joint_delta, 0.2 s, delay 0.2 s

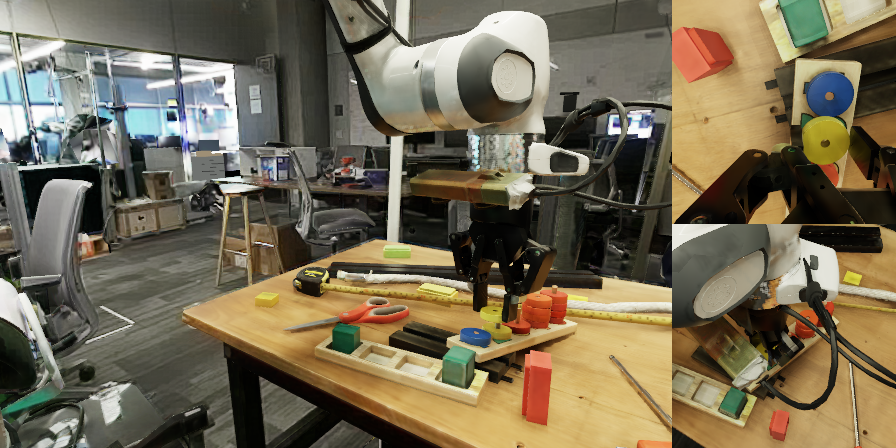R joints -2 16 -3 -125 -1 138 3, 541 -52 71, -7 -3 -100, 12 99 -4, 35. Camera 63 -305 298, 63 74 -22, 76 -65 -3

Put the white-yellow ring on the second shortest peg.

R500509501517514481512465
